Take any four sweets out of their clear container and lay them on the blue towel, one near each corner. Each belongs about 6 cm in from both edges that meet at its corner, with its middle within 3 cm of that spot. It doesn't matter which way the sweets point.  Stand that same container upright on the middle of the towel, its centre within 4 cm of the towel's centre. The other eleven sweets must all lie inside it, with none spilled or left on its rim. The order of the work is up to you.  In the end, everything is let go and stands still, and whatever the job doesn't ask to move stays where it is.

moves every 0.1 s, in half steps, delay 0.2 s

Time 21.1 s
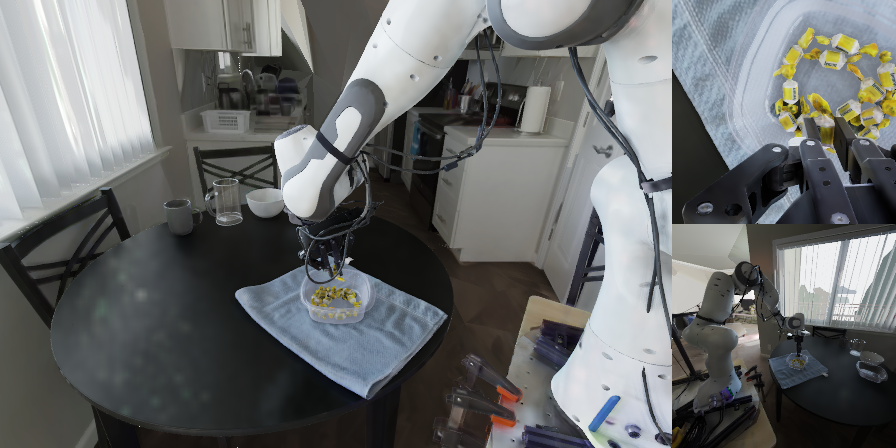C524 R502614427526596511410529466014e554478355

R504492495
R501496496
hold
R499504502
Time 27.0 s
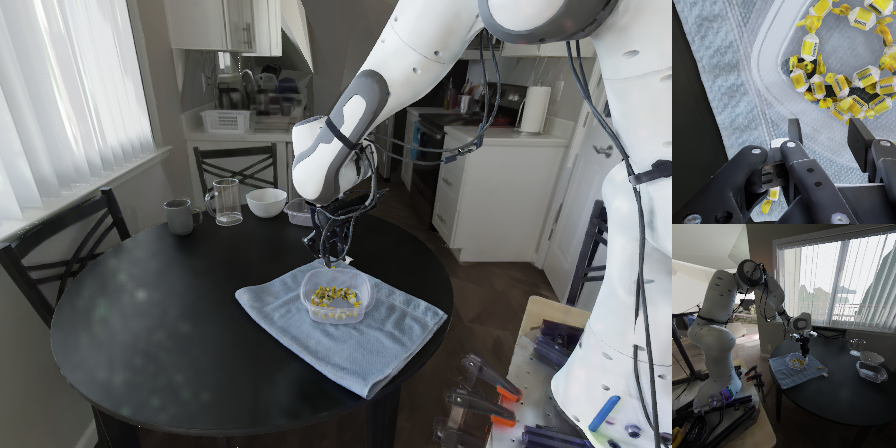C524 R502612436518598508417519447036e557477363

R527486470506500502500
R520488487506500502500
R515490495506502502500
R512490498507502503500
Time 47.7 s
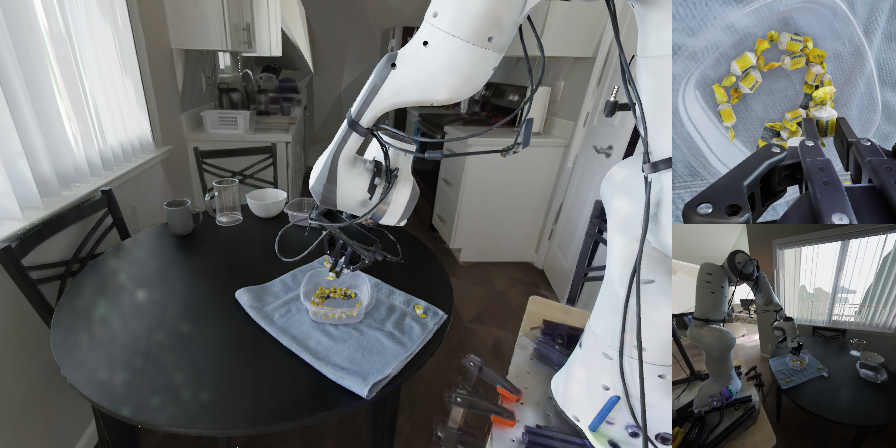C524 R501612426471594518421466550015e566469358

hold
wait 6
R486502503501494496490
R473502504500486494490
R444504510498474488490
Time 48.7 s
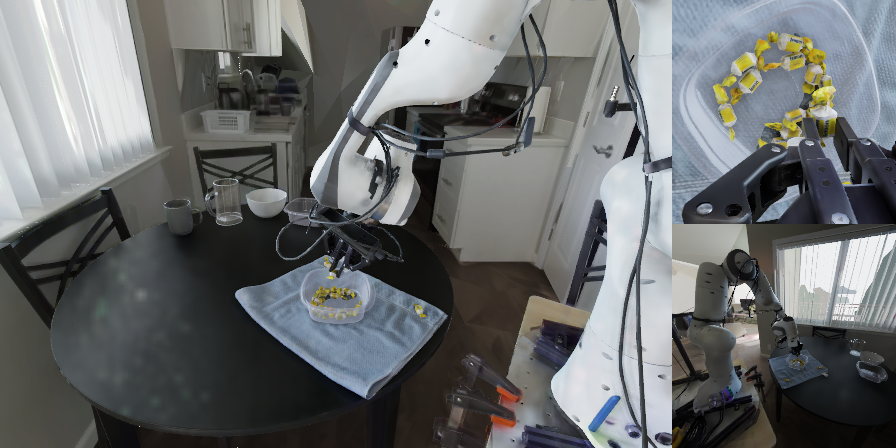C524 R501611426471594518420466550015e566469358

R418506517498464484490
R395508527499456480490
R381512535501450477490
R373516538501448475490
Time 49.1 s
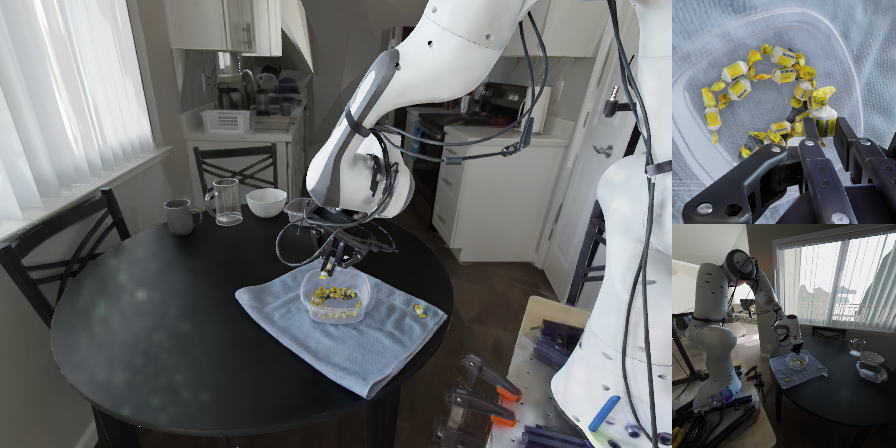C524 R495610425473596512412471538015e565470357

R368520540501446475490
R368526540499444474490
R368532540500440472490
R376548542499442474490
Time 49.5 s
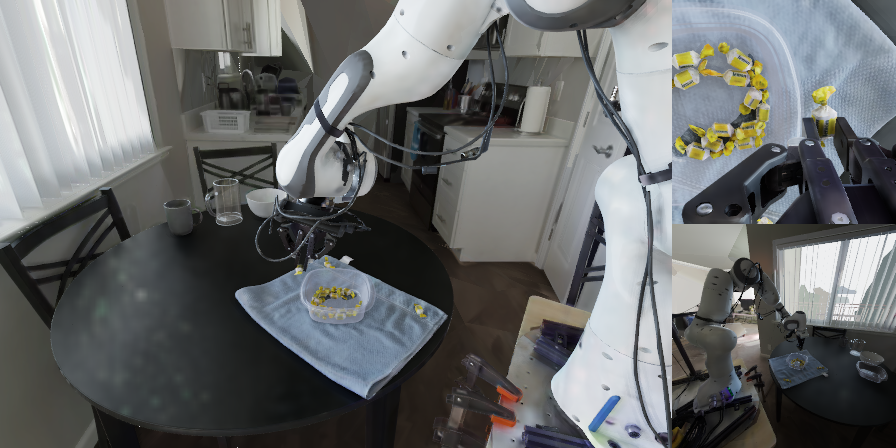C524 R479609427482598504403482513015e556476358

R382562542500446478490
R407596534500462485490
R429622528499476491490
R453626520498486495490
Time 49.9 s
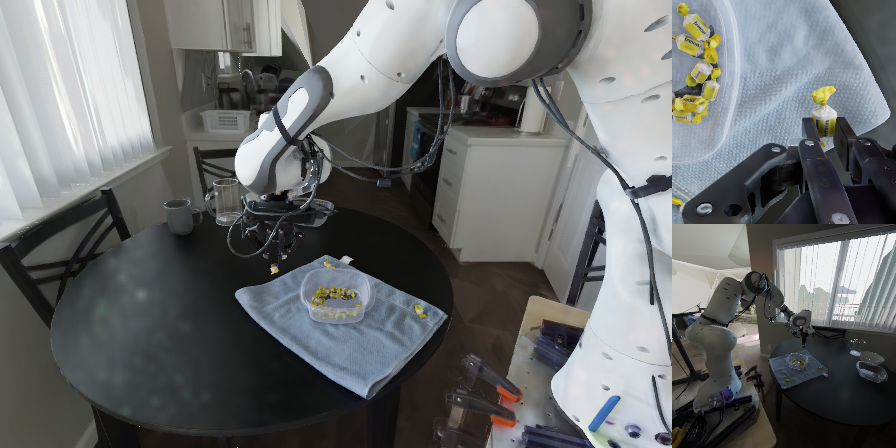C524 R463611430494600500401494488015e545488360

R469616514496490499490e460586542
R472588511497494503490e475566537
R470564510498494506490
R473538509498496506490
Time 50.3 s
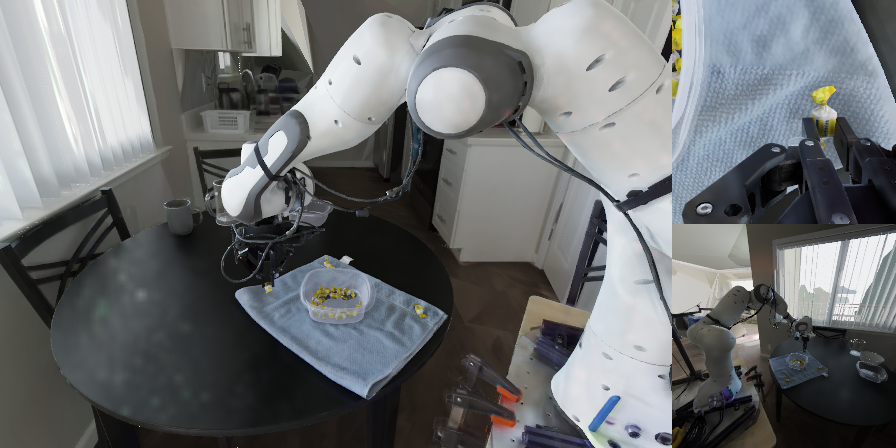C524 R460626432499600500402499482015e538500364

R474524507498496506490
R474516505498496506490
R478516502498496506490
R480518503498496506490
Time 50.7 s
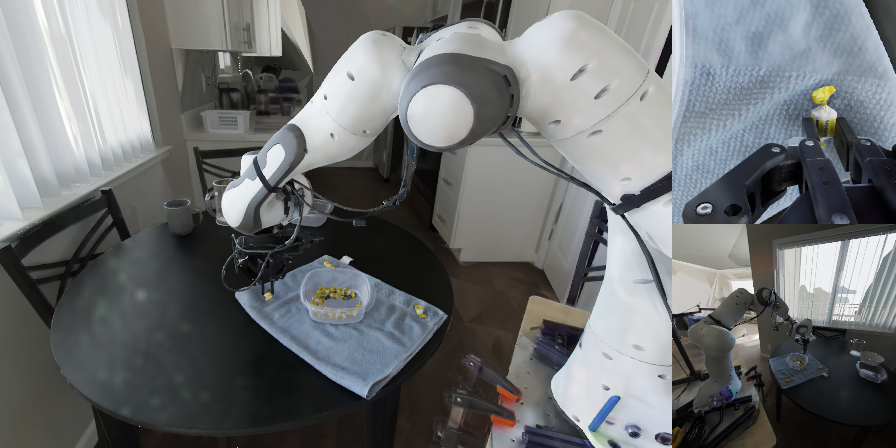C524 R459631433499600500402499481015e537504366

R482520502498496506490
R483518504498496506490
R488514504
R492508503
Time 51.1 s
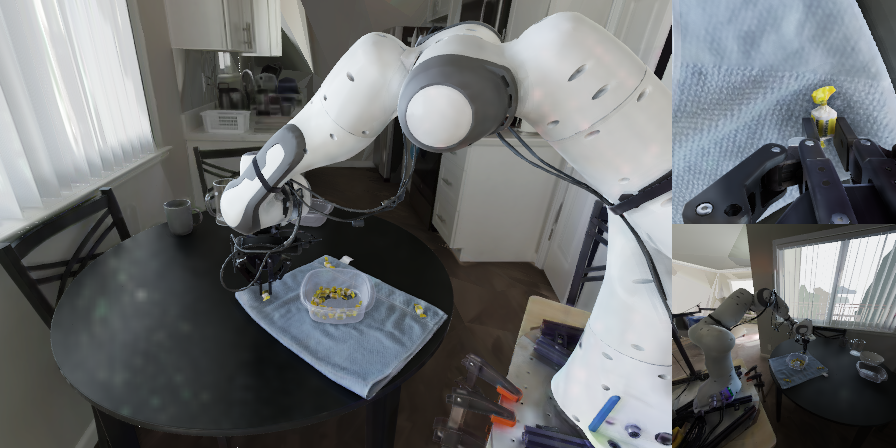C524 R458631433498600499402498480015e536504367

R494502500
R495498496
R498498495
R500498496
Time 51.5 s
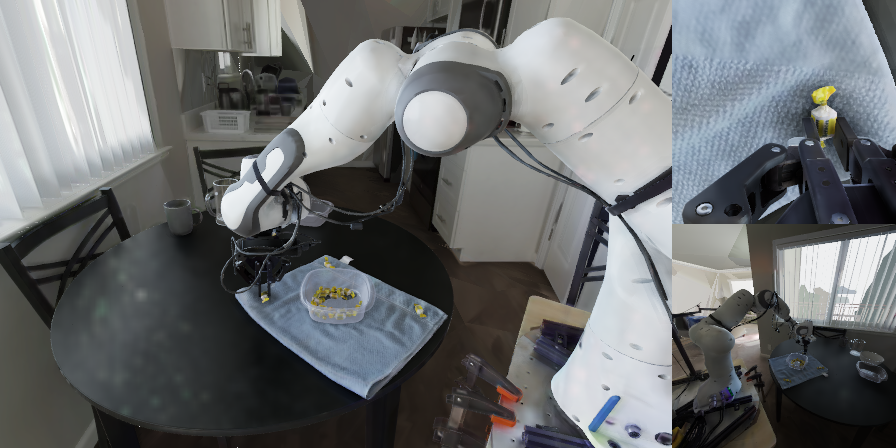C524 R457633434497600499402497479015e536506368

hold
hold
hold
hold
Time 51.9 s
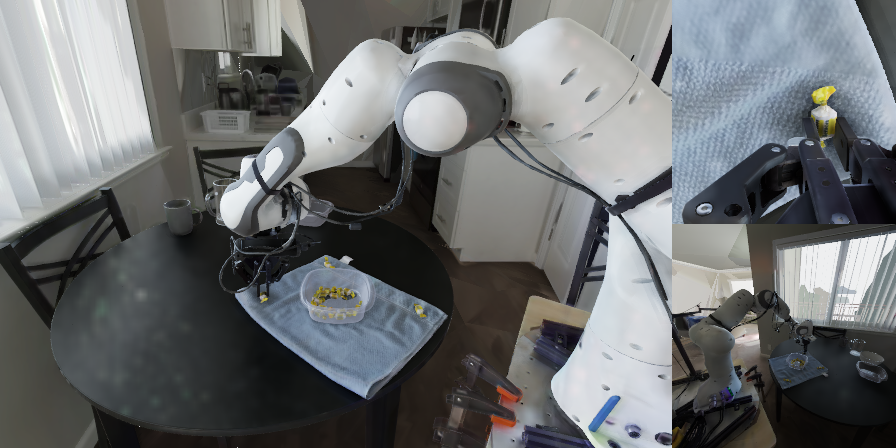C524 R456633433496600499402496479015e536506368

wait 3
R503482499501500498520
R503464499501500498520
R512424498501500498520
R521388495501500498512
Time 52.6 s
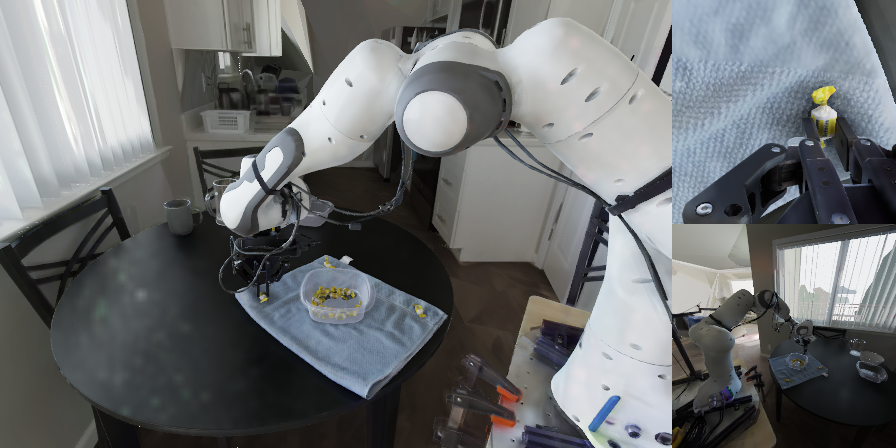C524 R456633433496600499402496479019e536505368

R548380487501488492500
R577384479503474486500
R603414472508458480500
R618442469510448476500
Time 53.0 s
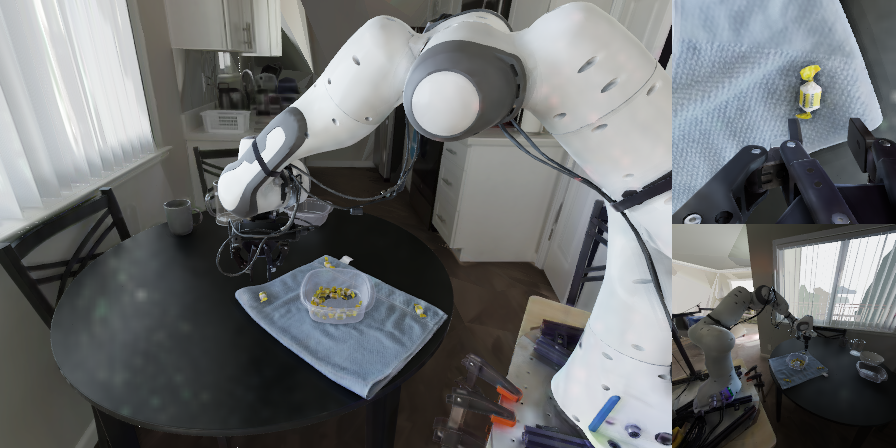C524 R456621435495600501403496476036e539499365

R628466464510444474500
R632478466512442475500
R629482471514442475500
R629482471513442477500
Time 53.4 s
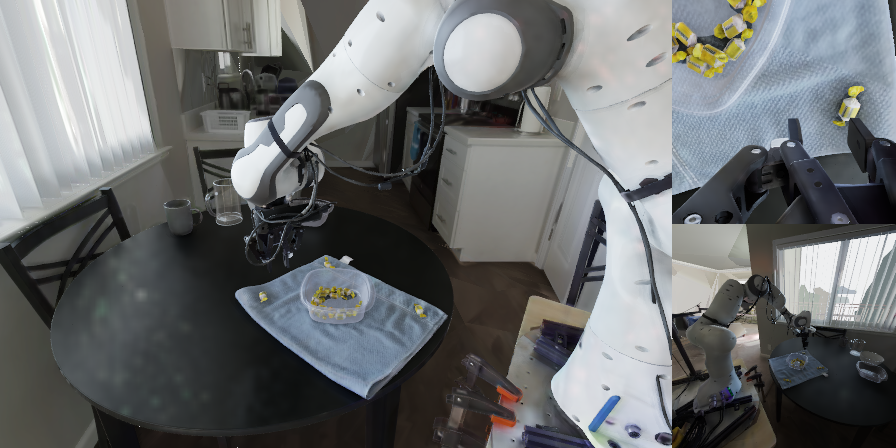C524 R469613432504600507412507453036e545488361

R618482473512446481500
R609480474511450483500
R590480478508460486500
R577480479506466490500
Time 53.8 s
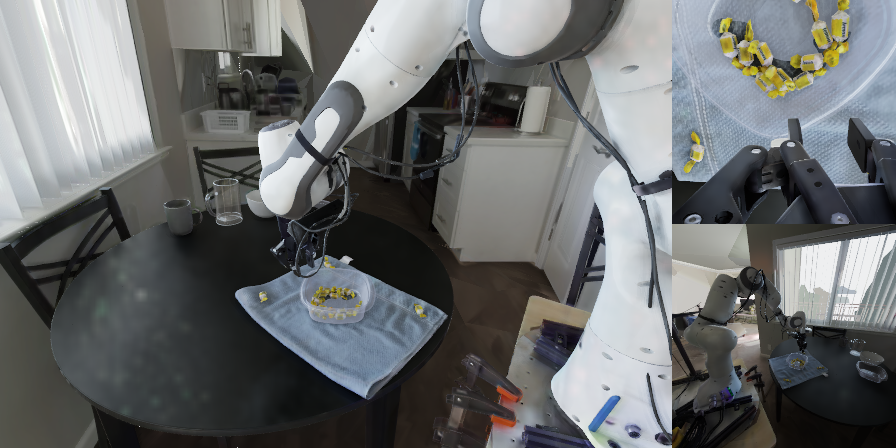C524 R485613430513598516430520432036e550481356

R556480483505476493500
R541482488504482495500
R526484493503488497500
R519484497503492499500
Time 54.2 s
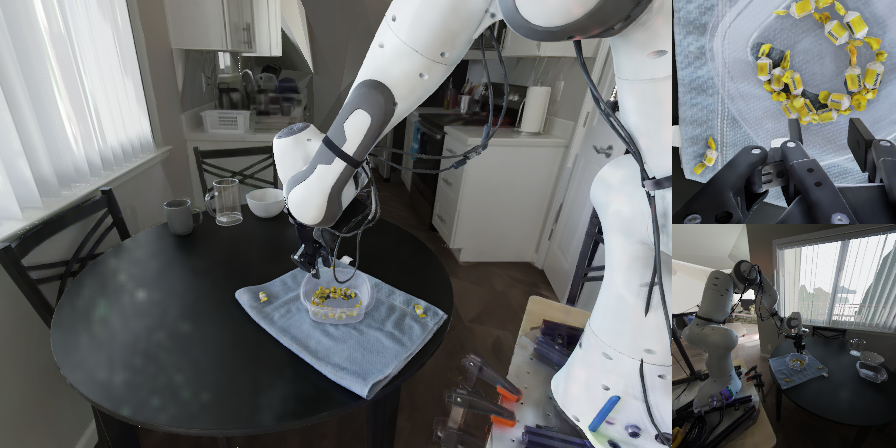C524 R494612427515597521442526423036e555476354

R513486499e522484509
R511486500
R509486499
R507486498
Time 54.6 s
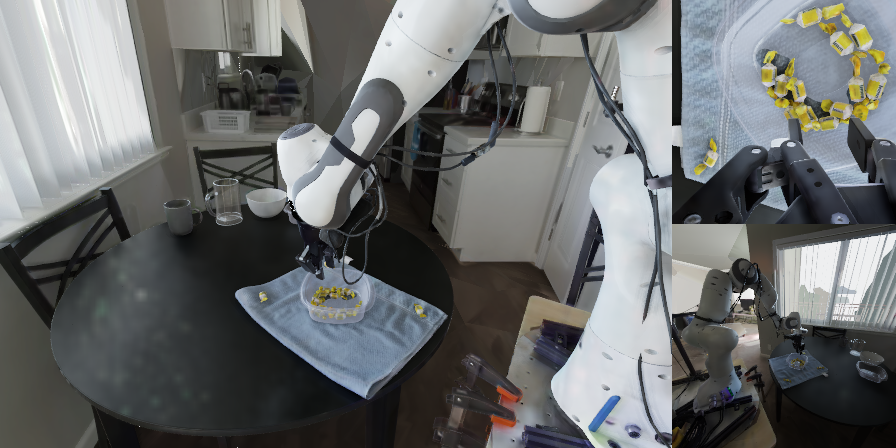C524 R496612427515596522445527421036e557475353

R507488498
R505492498
R503496499
hold
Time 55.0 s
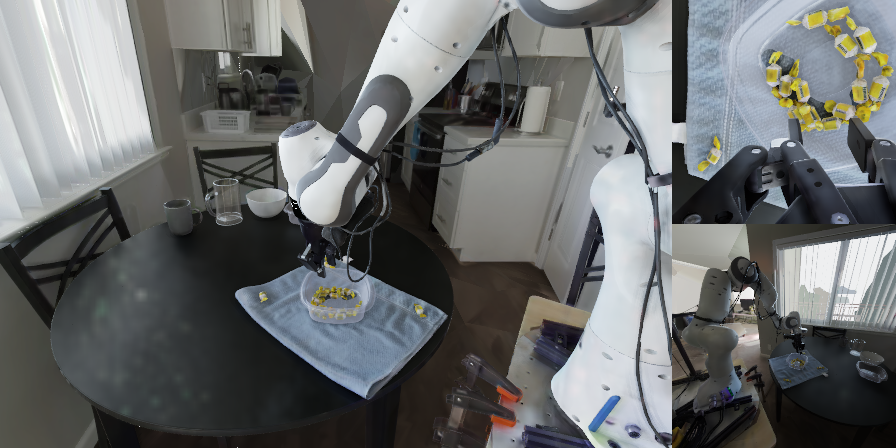C524 R497610427515596523447528420036e558474354

hold
R497504501
R499504502
R499504502
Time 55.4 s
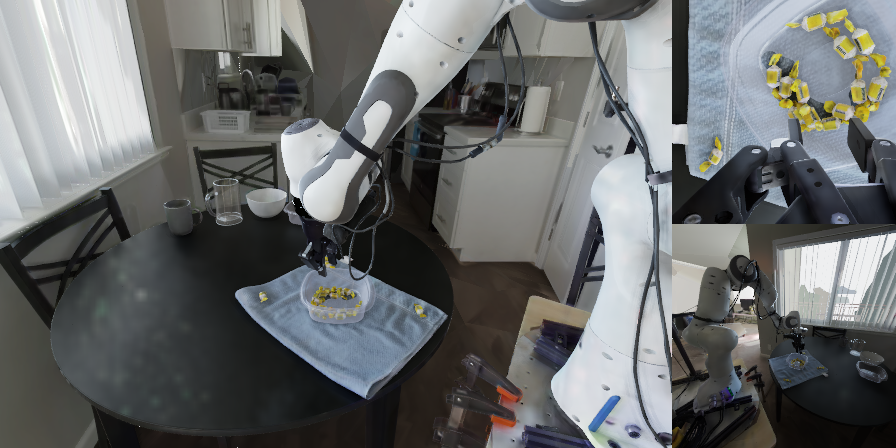C524 R497610426515596523446527420036e560473355

R499504504
R499504504
R499504504
R499504504
R500508504501490498492
R502512505503480497492
R507522505506460496495
R511530504509442495500
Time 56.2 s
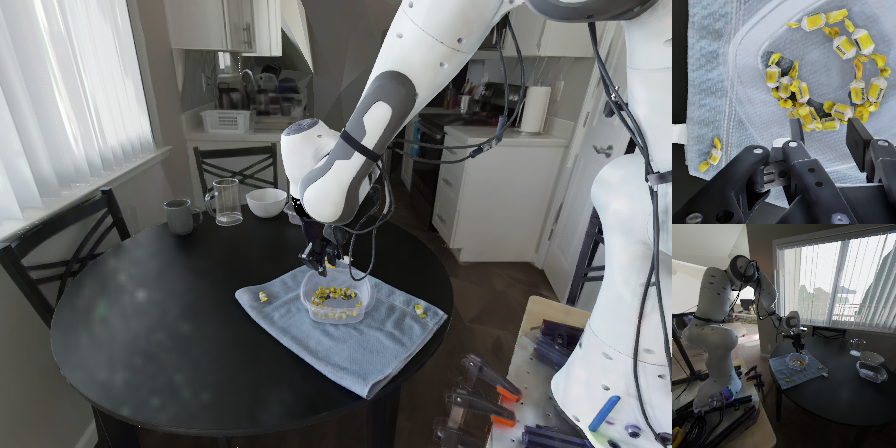C524 R497610427515596523447528420030e559473355

R517546507509440495500
R520558510507444494500
R519574518504462495500
R514586529501476496500
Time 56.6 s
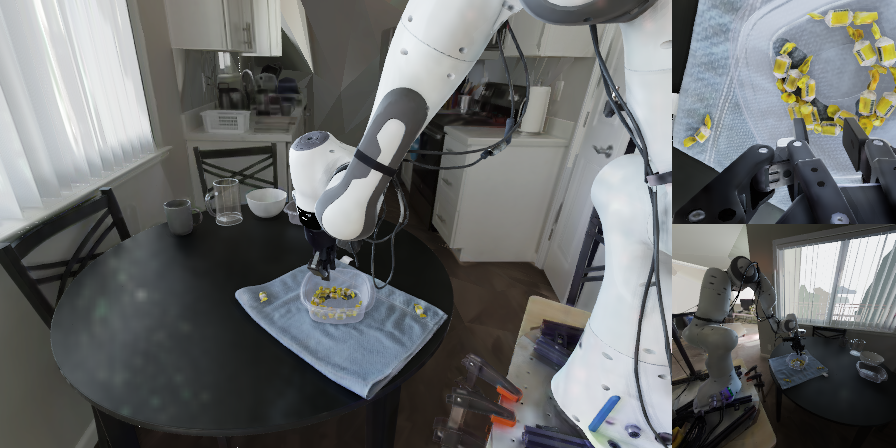C524 R498614428509595531468532411028e558474355

R507576531501486496500
R503566531501492498500
R494546526
R489534522
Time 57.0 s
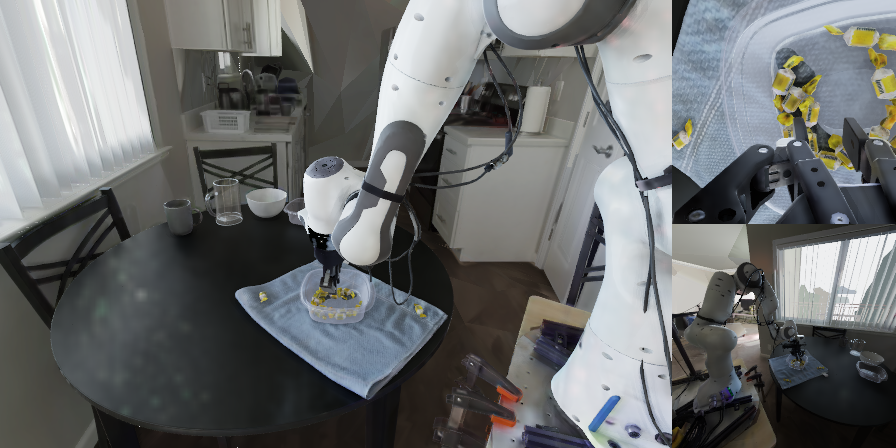C524 R501625430507594533479533408028e553479357

R488526519
R490522520
R491516518
R490510513
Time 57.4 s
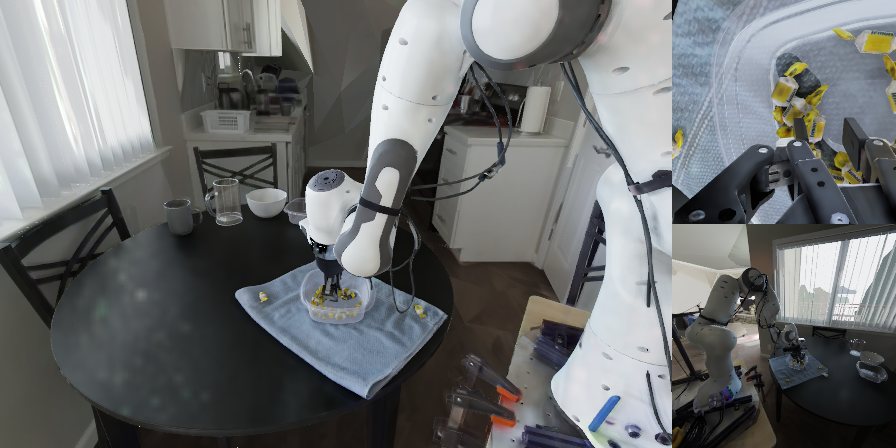C524 R502631431507594533480534408028e549483359

R491506512
R490502509
R490502509
R492502510
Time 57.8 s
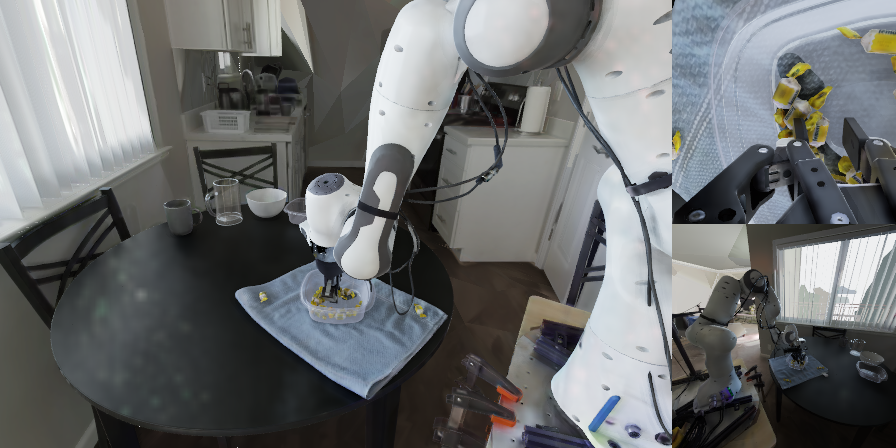C524 R501632432507594533480534408028e548484360

R494502509
R498502506
hold
hold
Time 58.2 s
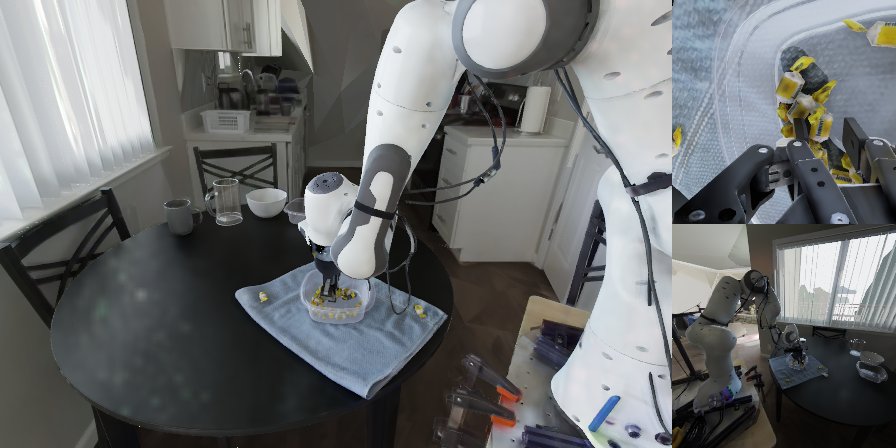C524 R501632433506594533481534408028e548485360

hold
hold
hold
R501500498500500500472
R501500498500500500472
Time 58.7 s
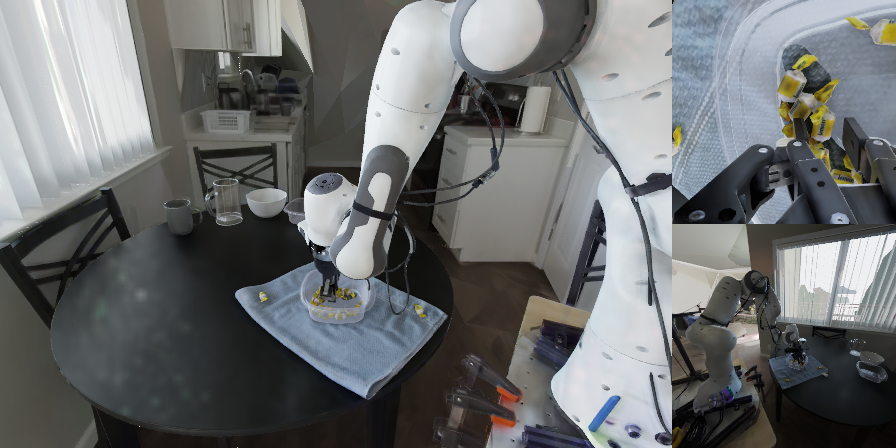C524 R500633434506594533481534408028e547485360

R501500498500500500475
R501500498500500500484
R501500498501500498487
R501500498501500498487
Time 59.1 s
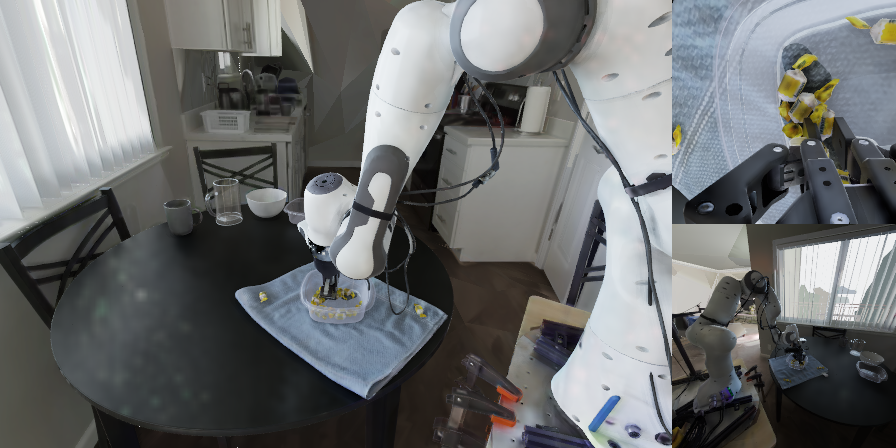C524 R500633434506594533481534408013e547485360

R501500498501500498487
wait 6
R501482496
R501464492
R498432484
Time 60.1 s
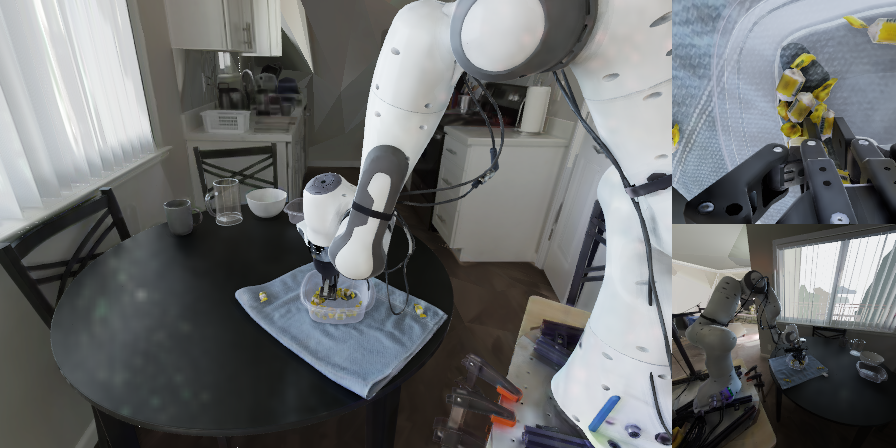C524 R500633433507594533482534408013e547485359

R495404479
R499388476
R505384476
R513406477496502505490
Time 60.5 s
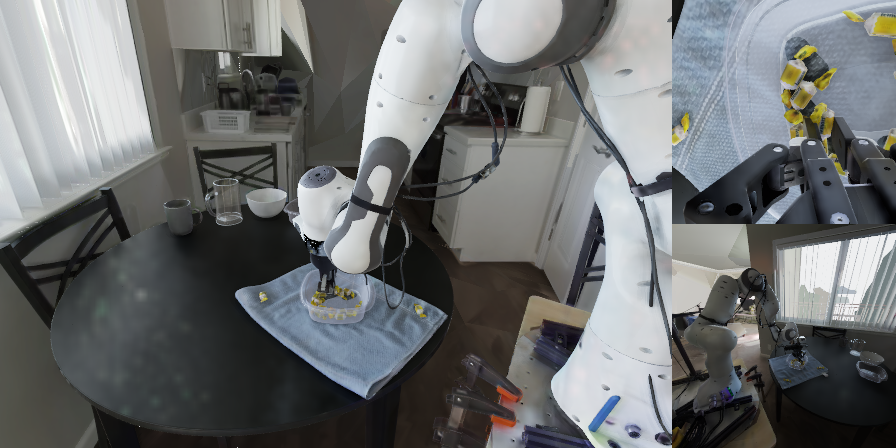C524 R498627432508593535483535408013e550482357

R519428479496502505490
R519454484
R518474488
R514484491
